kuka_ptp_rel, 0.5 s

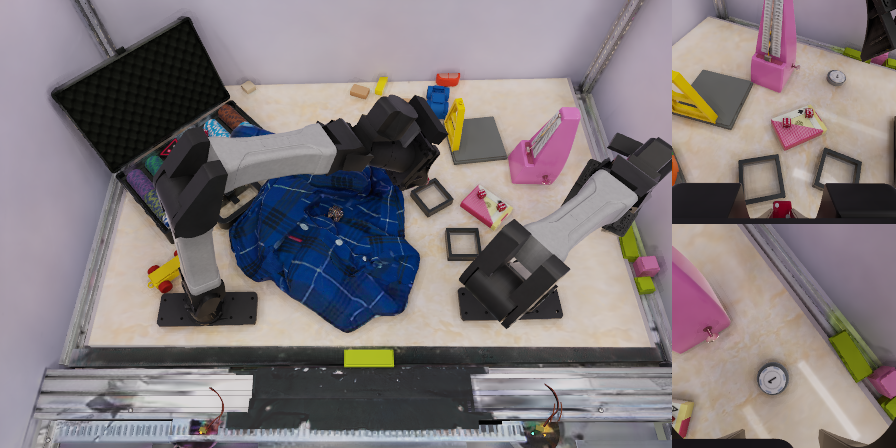R joints -53 51 42 -50 -9 -15, 130 -450 116, 44 -31 -84, -58 -81 0, 64. L joints -61 101 78 -16 9 3, 209 -128 154, 24 -75 -62, -94 -34 5, 13. Camera -325 20 950, 48 2 -88, -1 -100 -3

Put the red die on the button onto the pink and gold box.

R: GRIP(64.0)
L: PTP_REL {A1 -5.27, A2 8.52, A3 7.81, A4 3.55, A5 -4.15, A6 -1.38}
L: GRIP(0.0)
